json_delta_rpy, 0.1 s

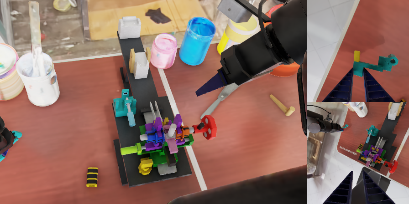R 291 -28 434, 22 52 -82, 36 -83 -43, 23. L 417 398 64, 23 2 -97, 45 -89 9, 23. Camera 38 198 856, 49 -26 -83, -28 -95 14

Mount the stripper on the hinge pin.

{"left": {"position": {"x": -3.1, "y": -9.2, "z": 19.0}, "rotation": {"roll": -5.0, "pitch": 0.1, "yaw": 6.8}, "grip": 0.00}}
